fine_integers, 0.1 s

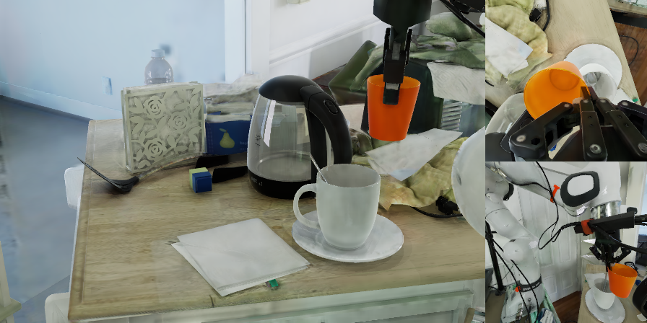R 236 -324 236, 4 -12 -99, -20 97 -13, 4. Camera 34 573 498, 41 -83 -38, -90 -44 0
23632,-32377,23633,-3207,30877,-1908,353

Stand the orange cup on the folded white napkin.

25437,-29657,25654,-2713,31151,-1893,15
